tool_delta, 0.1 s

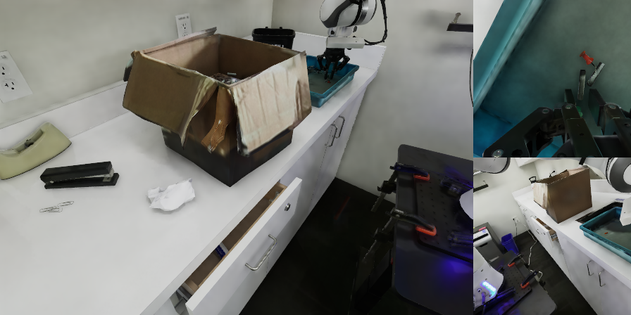R 403 422 1053, 0 100 0, -99 0 11, 22. Camera 439, -1 64 76, 100 1 0

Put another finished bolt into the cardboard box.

R500501504500500501498
